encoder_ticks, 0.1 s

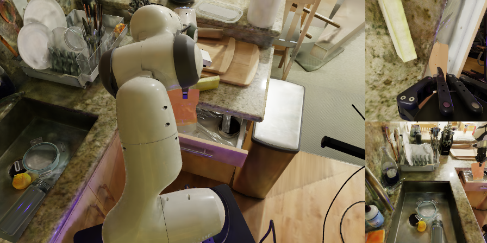R joints -6 39 -21 -90 11 105 -103, 544 -244 196, -35 10 -93, -88 30 37, 4. Camera -162 22 1003, 57 -21 -80, -33 -94 1
1975,2495,1813,1025,2168,3244,880,4

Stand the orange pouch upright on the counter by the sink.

1978,2484,1815,1006,2174,3258,885,0
